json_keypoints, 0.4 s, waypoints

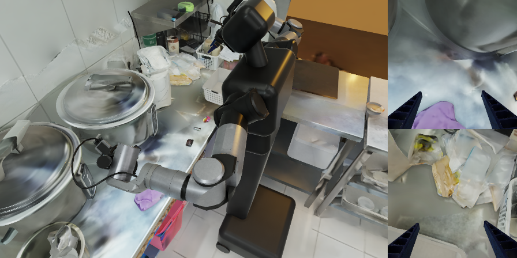R 392 -428 240, 60 24 -76, 28 -96 -8, 87. L 354 424 184, 54 -43 -73, -23 -90 36, 83. Camera -158 812 995, 32 -60 -73, -88 -47 0
{"right": {"points": [320.3, -456.6, 331.2, 377.3, -377.0, 243.6, 407.5, -478.8, 235.6]}, "left": {"points": [289.8, 475.0, 271.7, 342.0, 376.9, 203.0, 366.2, 470.2, 165.7]}}

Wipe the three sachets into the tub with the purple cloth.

{"right": {"points": [294.3, -464.5, 311.0, 329.4, -402.0, 205.2, 342.1, -488.4, 194.9]}, "left": {"points": [297.6, 476.7, 228.2, 339.1, 392.6, 142.0, 324.4, 467.8, 104.0]}}
